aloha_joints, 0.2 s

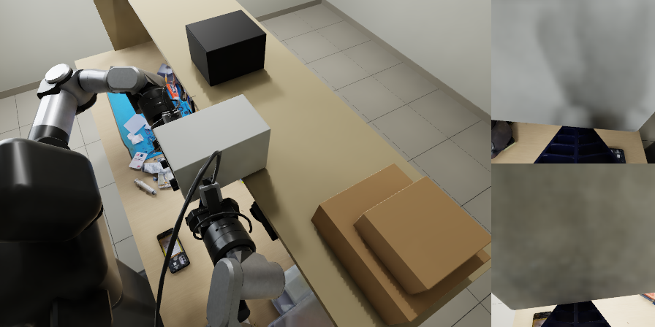R joints -53 -76 20 -117 47 -57 55, 330 -33 427, 5 93 -36, 99 -8 -8, 0. L joints -48 85 -22 -116 -36 -54 -42, 329 58 428, 5 -93 -35, -99 -8 8, 0. Camera 261 -369 1060, 28 48 -83, 87 -49 1
[-0.845, 1.486, -0.376, -2.021, -0.624, -0.936, -0.731, 0.00, -0.926, -1.326, 0.349, -2.050, 0.827, -0.987, 0.951, 0.00]

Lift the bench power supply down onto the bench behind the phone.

[-0.847, 1.483, -0.370, -2.023, -0.615, -0.932, -0.732, 0.00, -0.929, -1.322, 0.342, -2.050, 0.820, -0.979, 0.950, 0.00]
